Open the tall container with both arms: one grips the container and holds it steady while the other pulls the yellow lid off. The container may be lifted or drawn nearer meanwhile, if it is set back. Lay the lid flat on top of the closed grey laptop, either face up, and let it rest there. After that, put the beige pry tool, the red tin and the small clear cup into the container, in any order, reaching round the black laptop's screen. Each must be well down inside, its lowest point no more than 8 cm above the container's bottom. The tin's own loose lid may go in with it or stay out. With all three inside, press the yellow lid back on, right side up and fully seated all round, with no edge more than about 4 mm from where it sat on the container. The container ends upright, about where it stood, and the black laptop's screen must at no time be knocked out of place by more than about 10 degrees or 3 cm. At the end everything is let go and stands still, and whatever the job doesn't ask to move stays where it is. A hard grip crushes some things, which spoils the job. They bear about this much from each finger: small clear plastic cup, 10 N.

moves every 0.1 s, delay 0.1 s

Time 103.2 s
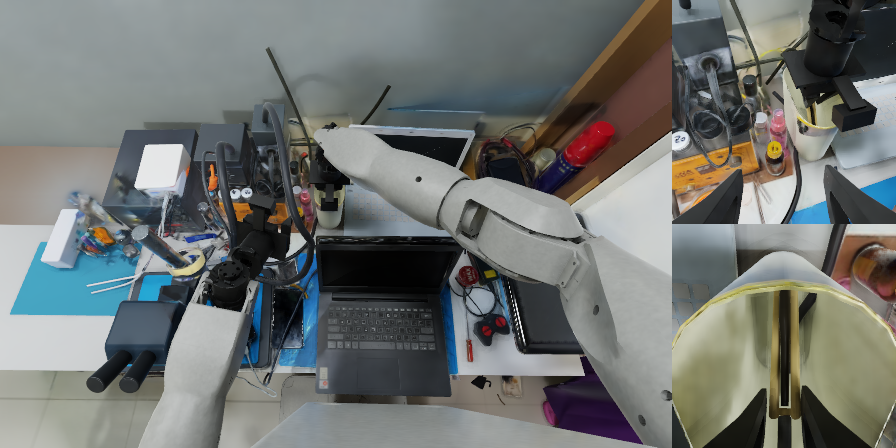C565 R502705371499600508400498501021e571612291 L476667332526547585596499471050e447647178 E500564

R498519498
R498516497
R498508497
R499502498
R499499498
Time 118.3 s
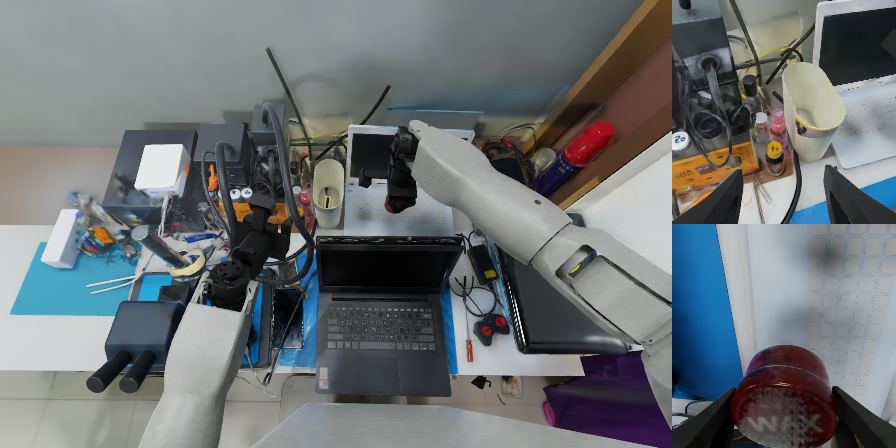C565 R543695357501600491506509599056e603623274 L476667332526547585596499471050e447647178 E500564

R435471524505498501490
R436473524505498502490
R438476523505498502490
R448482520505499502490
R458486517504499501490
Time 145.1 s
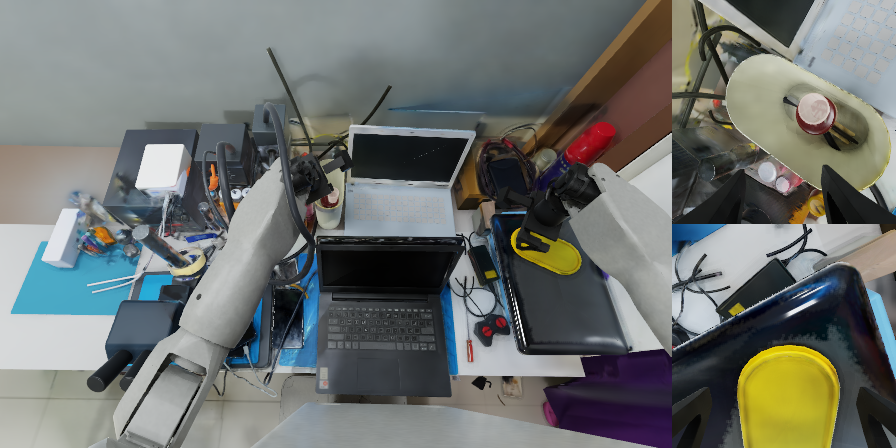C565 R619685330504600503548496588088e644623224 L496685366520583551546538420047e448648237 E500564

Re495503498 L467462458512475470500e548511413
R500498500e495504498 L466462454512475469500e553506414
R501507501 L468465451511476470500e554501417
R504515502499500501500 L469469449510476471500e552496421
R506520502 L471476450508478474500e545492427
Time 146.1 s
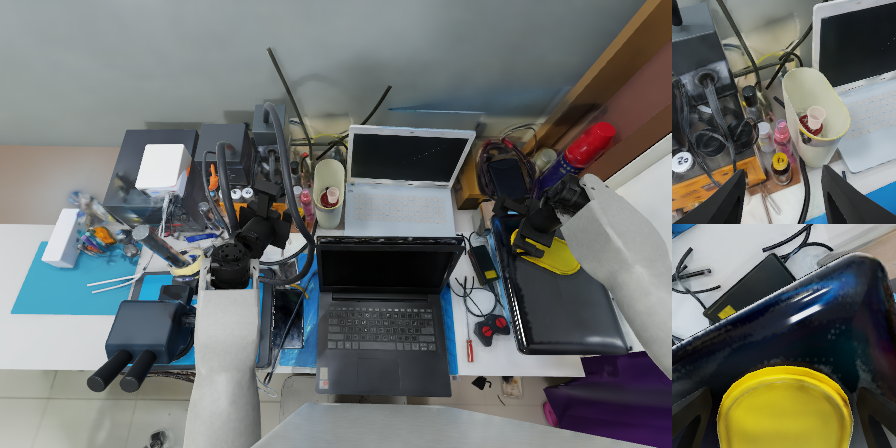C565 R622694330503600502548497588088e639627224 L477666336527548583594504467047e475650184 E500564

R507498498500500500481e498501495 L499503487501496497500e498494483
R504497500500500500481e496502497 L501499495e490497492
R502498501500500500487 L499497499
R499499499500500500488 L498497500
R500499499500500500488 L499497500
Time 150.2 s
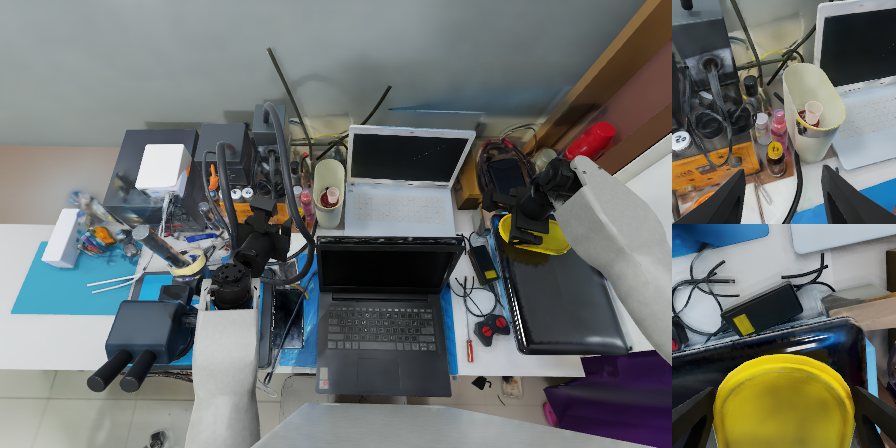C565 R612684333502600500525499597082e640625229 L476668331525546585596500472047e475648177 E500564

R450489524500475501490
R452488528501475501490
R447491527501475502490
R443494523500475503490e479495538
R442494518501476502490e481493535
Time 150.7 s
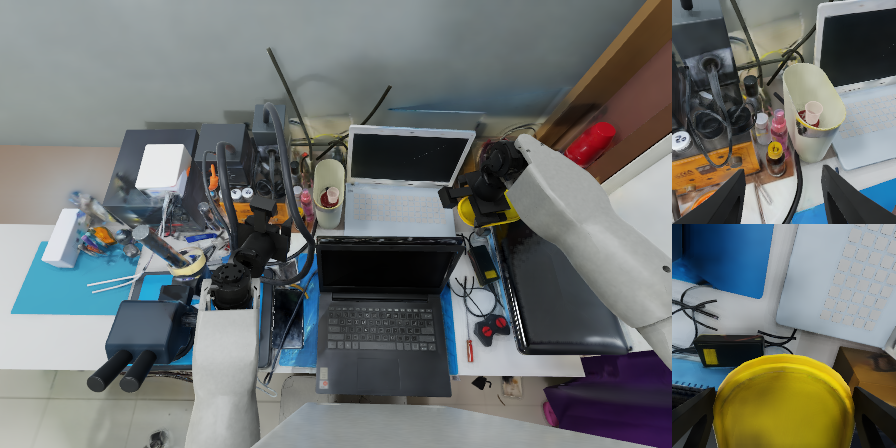C565 R585683343501600500477500597082e633625246 L476668331525546585596500472047e475648177 E500564

R442492515502475501490
R443489516503475501490
R440491513503475500490
R439495510503475500490e474494530
R439495510503475500490e474492530
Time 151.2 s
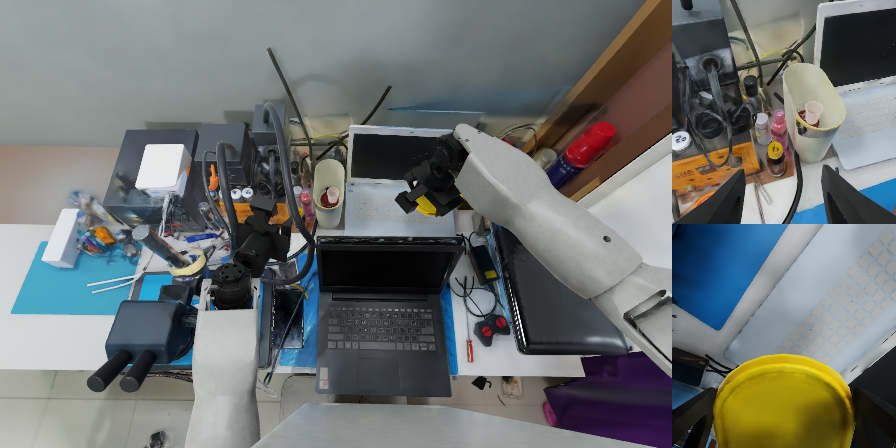C565 R558682348500600502438499579082e622624260 L476668331525546585596500472047e475648177 E500564

R442493512503476500490
R443490515503476500490
R440493512503475500490
R439497509503475499490
R444497508503478499490e466489526
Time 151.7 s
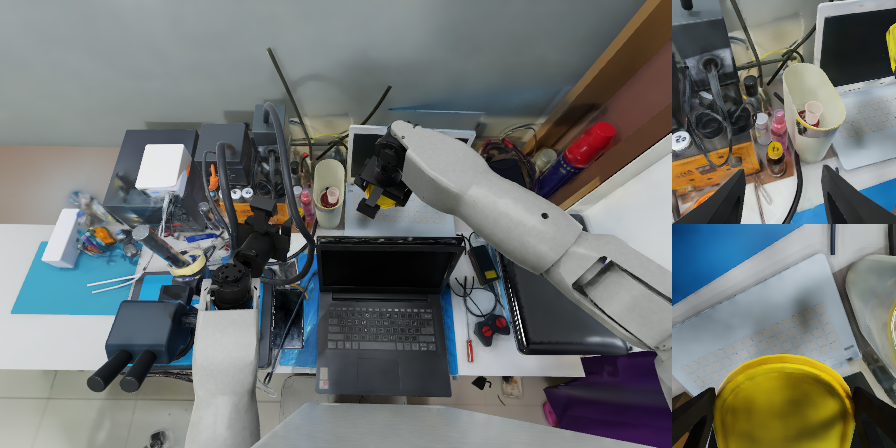C565 R531682352500600506411498546082e608622272 L476668331525546585596500472047e475648177 E500564

R448497508502480499490e468487525
R457496510502482499490
R462496510502484499490
R467499507502487499490
R470503504501488499490
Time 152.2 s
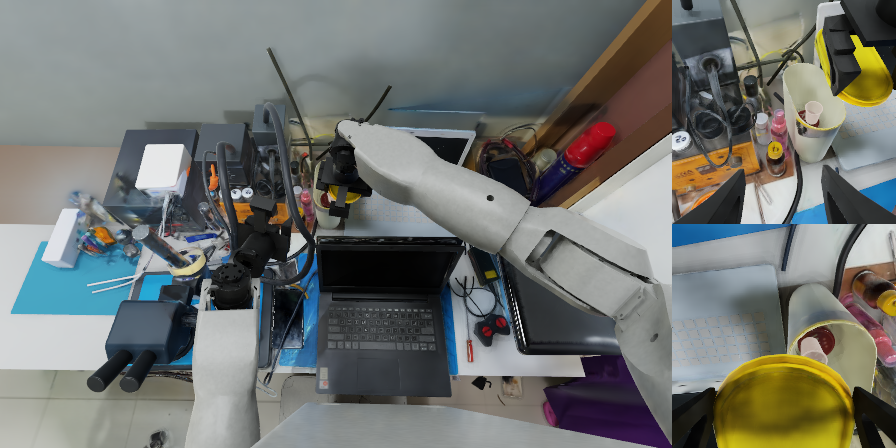C565 R510683356501600509401499515082e593619282 L476668331525546585596500472047e475648177 E500564

R476506503501491500490
R483510502500493500490
R491512502500496500490
R497513502
R500507501
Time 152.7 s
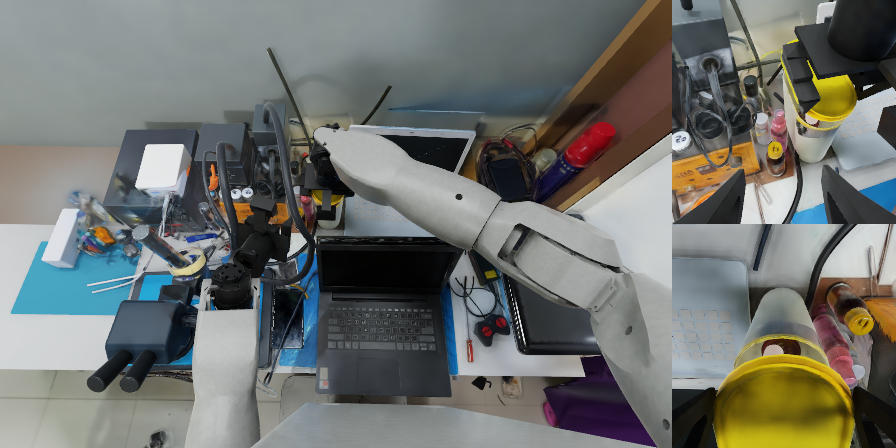C565 R501688357499600510400499503082e585619284 L476668331525546585596500472047e475648177 E500564

R500502499
hold
hold
R499498499
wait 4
R499502498
R500506496499500499490
R500506497
R499506498
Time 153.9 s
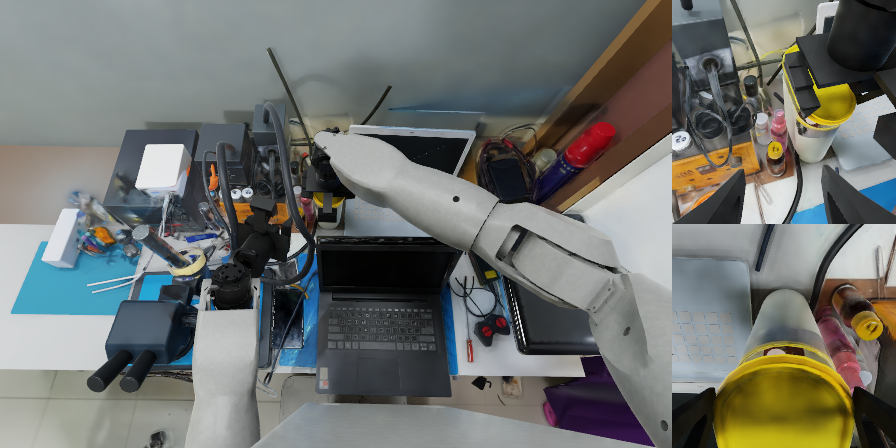C565 R502691357500600509400500503082e585619284 L476668331525546585596500472047e475648177 E500564

R499506500
R500505501
R500506500
R499505500
R499504500
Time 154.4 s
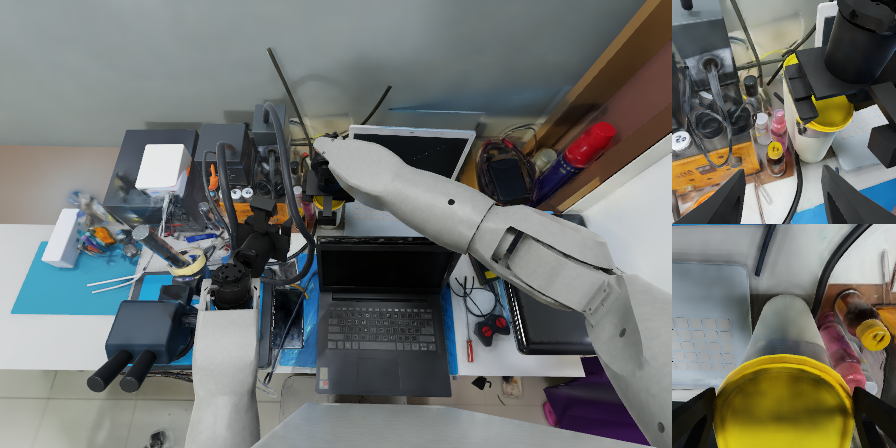C565 R502695356501600509400500503082e583620283 L476668331525546585596500472047e475648177 E500564

R499503500
R500503500
R502504500e500495503
R503504500e501495504
R504503500
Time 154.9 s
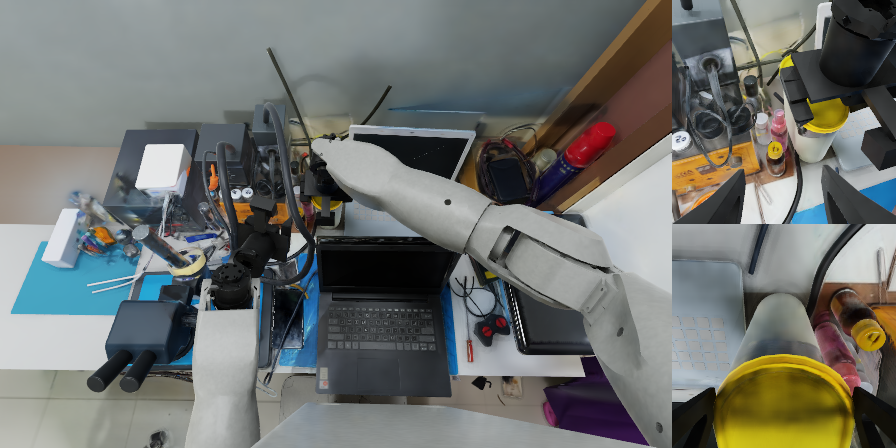C565 R500695357500599510400499501082e583620284 L476668331525546585596500472047e475648177 E500564

R503502499
R503503498
R503503498
R503502498
R503501498
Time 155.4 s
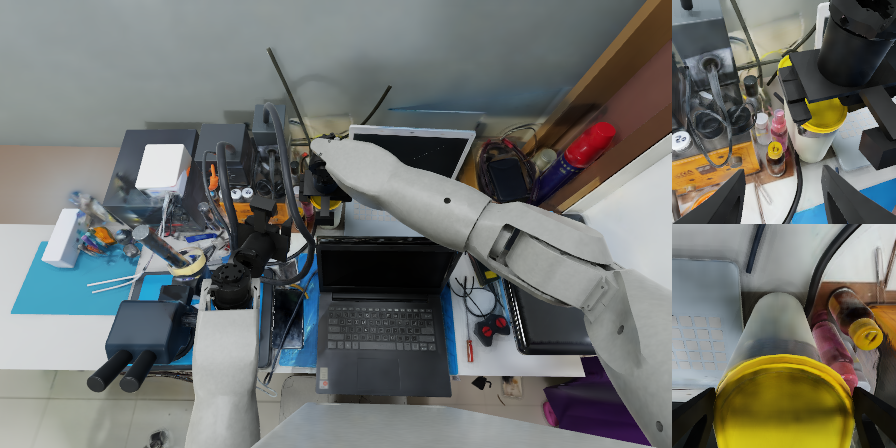C565 R500695357499599510400499502082e583619284 L476668331525546585596500472047e475648177 E500564

R503501498
R500500500500500500490
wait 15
R502500500
R503499500500500499490
R504499501
R505499501501500499490
R506498501
R506498501
R505499502
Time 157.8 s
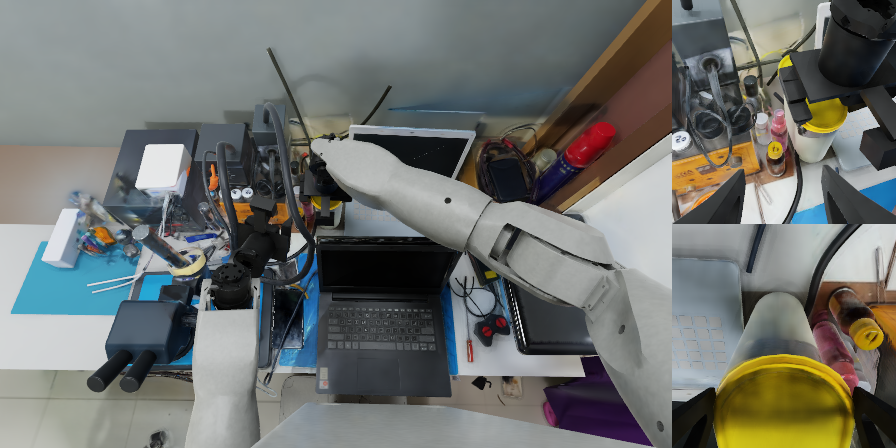C565 R500695357499599510400499502082e583619284 L476668331525546585596500472047e475648177 E500564

R504499502
R503498502499501499490
R503498502498501499490
R503498502497501499490
R501497501496500501490
R500496502496500501490
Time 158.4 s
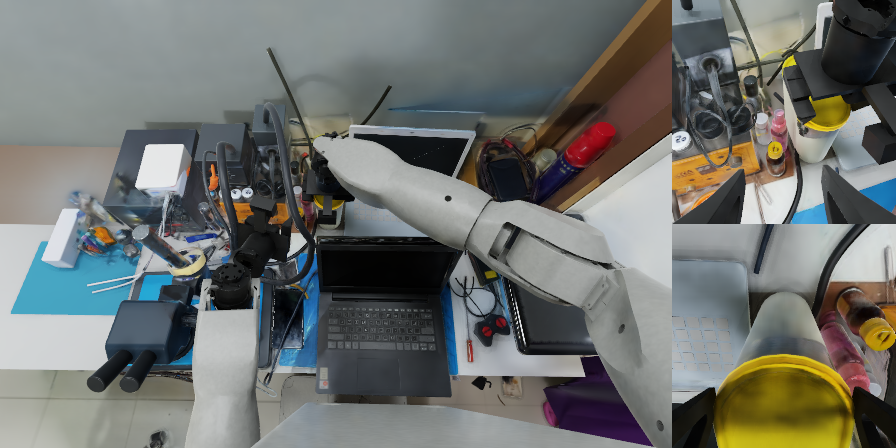C565 R502696358500600508400500503082e583618285 L476668331525546585596500472047e475648177 E500564

R500496502496500500490e496491507
R499495502496500500490e496490508
R499494502496500500490
R499495501
R499495501
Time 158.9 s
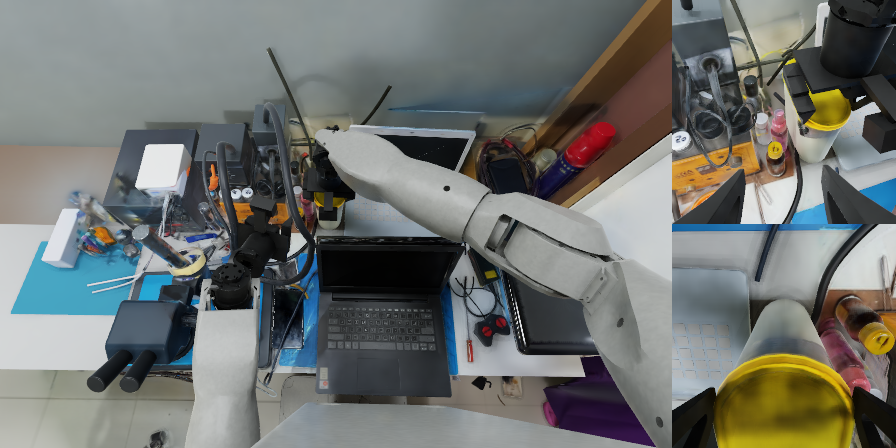C565 R502696358500600502400500503082e581617287 L476668331525546585596500472047e475648177 E500564

R498496501
R498496501
R500500500
R500500500
hold
R499499500
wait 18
R500498500
R499498500 L500498501
hold
hold
hold
R500498499
R500499499499500500490
R500500498
R500501498499500500490
R500502498
R500503497e500494504
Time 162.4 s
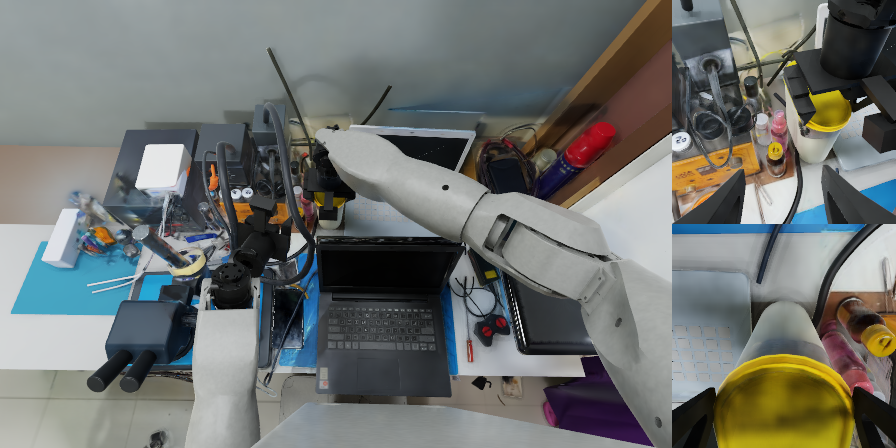C565 R502696358501600500400501503082e581616287 L476668332525546585596500472047e475648177 E500564

R501502497e501494504
R500501497
R500503497
R500503497
R500500500500500500490
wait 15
R501501499500500500514
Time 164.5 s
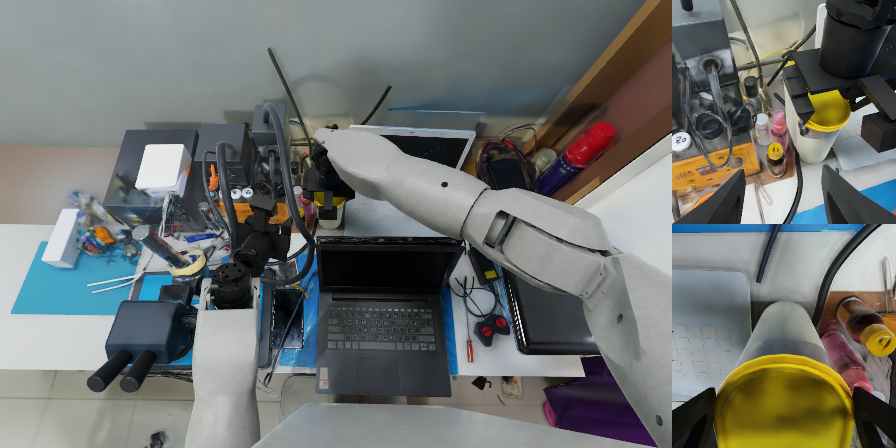C565 R502696358501600500400501502082e581615288 L476668332525546585596500472047e475648177 E500564

R501501499500500500510
R500501499500500500508
R499498500
R499495502
R500496501
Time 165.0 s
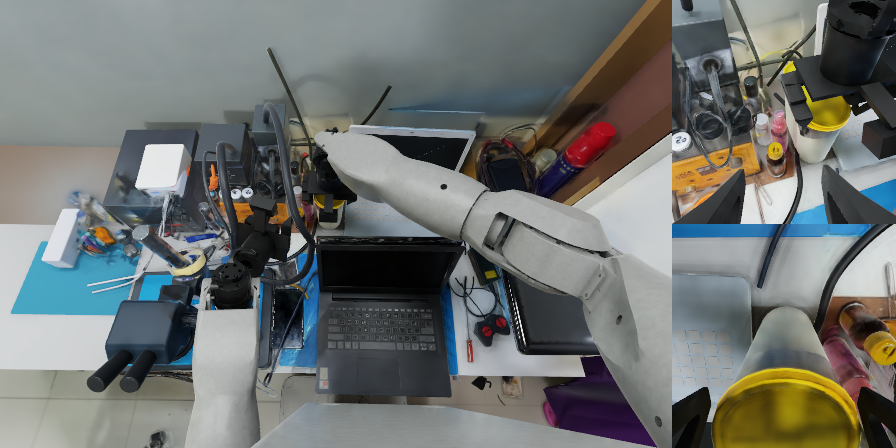C565 R502698357501600500400501502089e581616287 L476668332525546585596500472047e475648177 E500564

R499496495
R500495490
R500485491
R501477493
R507465499500502500500
R512456503500504501500
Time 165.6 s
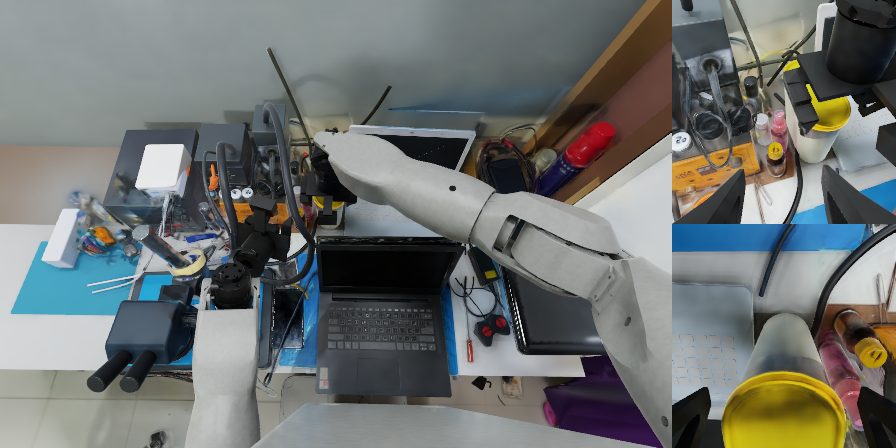C565 R502693353501600500400501503089e585615287 L476668332525546585596500472047e475648177 E500564

R524453508501508501500
R534455510501511500500
R535463508500510499500
R531469507500509500500e531480505
R523474505501507500500e526479506
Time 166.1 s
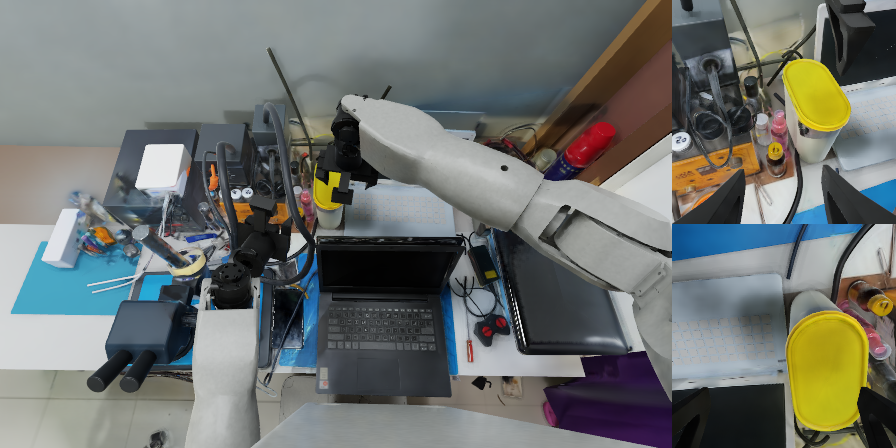C565 R514673356501600500402501517090e597610288 L476668332525546585596500472047e475648177 E500564

R519476505501505500500
R511484505
R504493501
R500498499
R498499497
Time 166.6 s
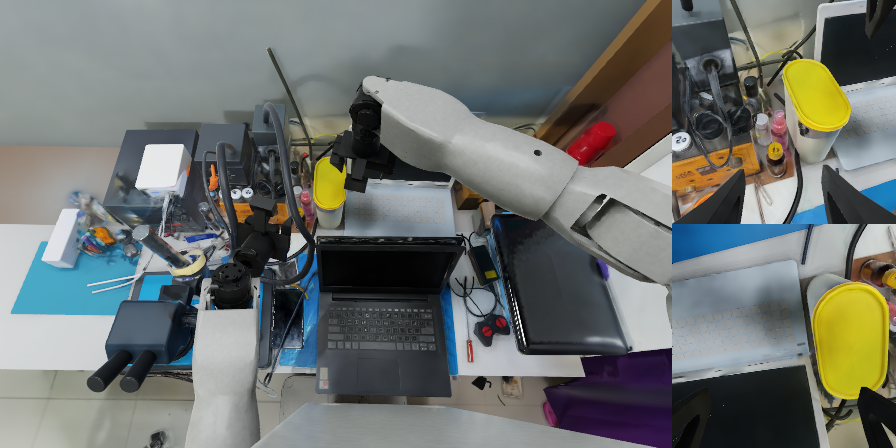C565 R521666358501600501403501524090e604605290 L476668332525546585596500472047e475648177 E500564

R499499498
R499499498
R499499499
hold
hold
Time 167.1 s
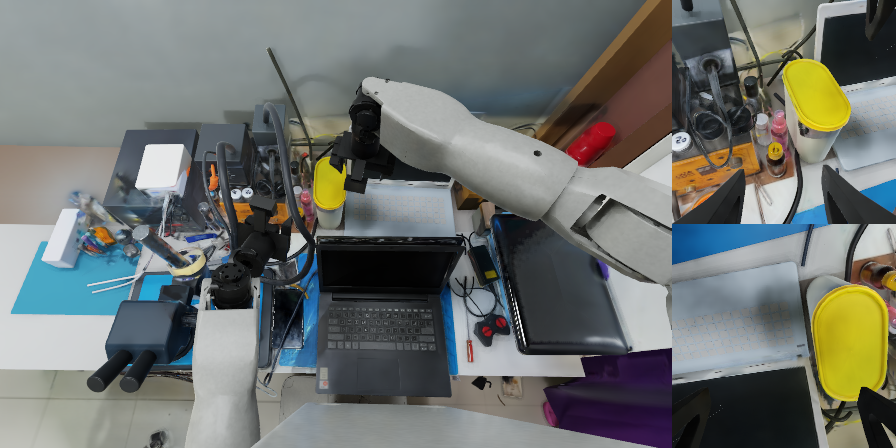C565 R520666358501600501403501524090e604605290 L476668332525546585596500472047e475648177 E500564

hold
hold
hold
hold
hold
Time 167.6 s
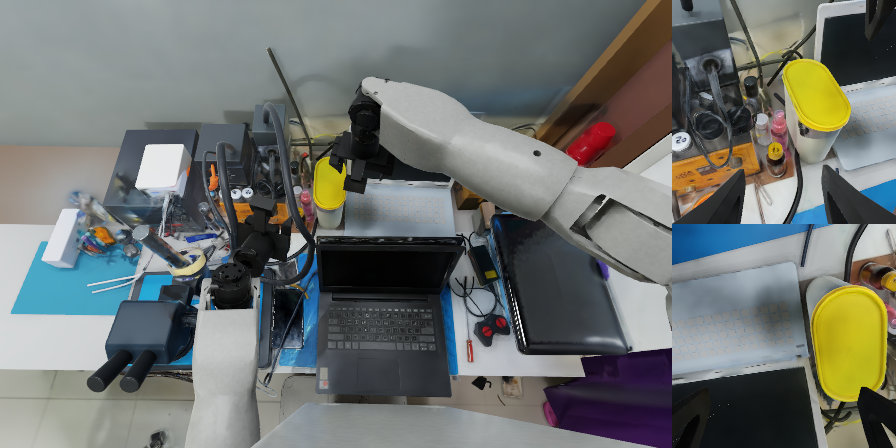C565 R520666358501600501403501523090e604605290 L476668332525546585596500472047e475648177 E500564

hold
hold
hold
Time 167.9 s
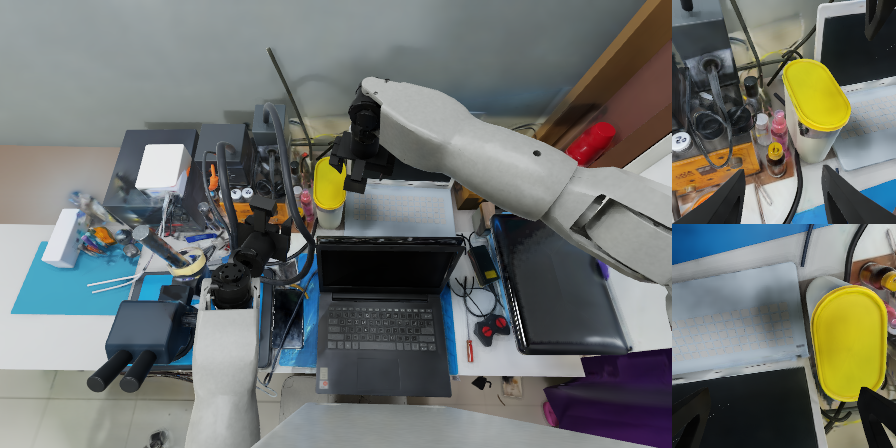C565 R520666358501600501403501523090e604605290 L476668332525546585596500472047e475648177 E500564

hold
hold
hold
hold
hold
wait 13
done
